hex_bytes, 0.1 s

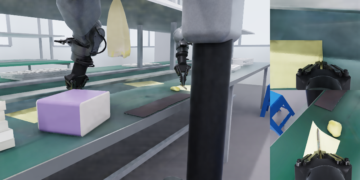R 268 195 1202, -1 89 -45, -100 0 2, 7. L -250 199 827, -35 91 22, 52 0 85, 8. Camera 210, 0 18 98, 100 0 0

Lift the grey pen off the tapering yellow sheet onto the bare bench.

800800800800800800FFF8057F7806800800800FFF
